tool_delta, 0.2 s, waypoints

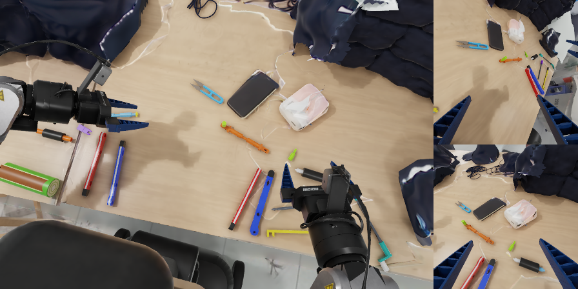R 212 698 104, -5 57 82, 100 1 5, 101. L -199 740 242, 84 54 6, 45 -62 -64, 101. Camera 911, 0 98 22, 100 0 0

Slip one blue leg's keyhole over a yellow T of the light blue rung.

L483534542493481493500
